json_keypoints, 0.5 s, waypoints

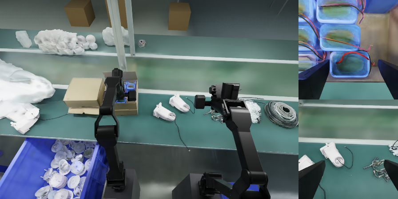R 352 -212 302, 79 2 -61, 4 -100 1, 86. L 428 265 147, 30 3 -95, 10 -99 1, 70. Camera -123 65 876, 61 3 -79, 6 -100 1
{"right": {"points": [257.1, -215.0, 375.0, 350.1, -159.2, 301.2, 354.0, -265.1, 302.2]}, "left": {"points": [391.8, 261.6, 261.6, 432.8, 220.0, 147.5, 423.5, 309.6, 147.1]}}

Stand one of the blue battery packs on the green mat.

{"right": {"points": [257.1, -215.0, 375.1, 350.2, -159.2, 301.4, 354.1, -265.1, 302.4]}, "left": {"points": [391.0, 262.5, 259.3, 430.4, 238.7, 145.2, 424.6, 292.4, 144.8]}}
